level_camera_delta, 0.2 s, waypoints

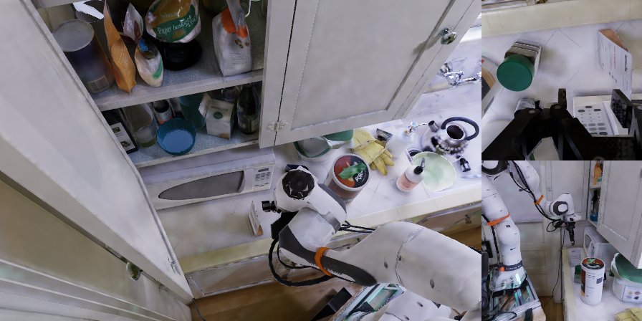R 131 1062 375, 2 98 19, -100 4 -9, 47. Camera 1314, 0 89 45, 100 0 0

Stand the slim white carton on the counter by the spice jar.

R466524490490487502501
